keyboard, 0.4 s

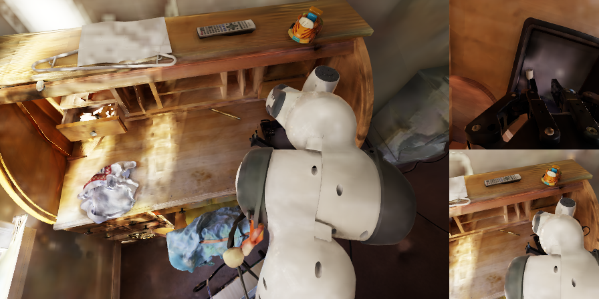R 300 741 521, 4 99 15, -89 11 -45, 25. Camera 1026, 0 87 49, 100 0 0

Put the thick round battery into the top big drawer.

> a4 f8 w12 q1 l1
